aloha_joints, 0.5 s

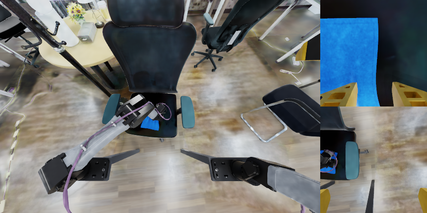R joints -13 77 97 -84 -6 -10, 270 -356 713, 45 0 -89, -2 -100 -2, 93. L joints -43 188 108 5 -2 -27, 327 13 29, 21 -14 -97, -27 -96 8, 33. Camera 97 0 848, 38 0 -93, 0 -100 0
[-0.752, 3.281, 1.880, 0.083, -0.041, -0.478, 0.36, -0.226, 1.338, 1.700, -1.469, -0.103, -0.176, 1.00]

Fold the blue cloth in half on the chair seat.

[-0.752, 3.291, 1.890, 0.084, -0.041, -0.478, 0.36, -0.226, 1.338, 1.700, -1.469, -0.103, -0.176, 1.00]
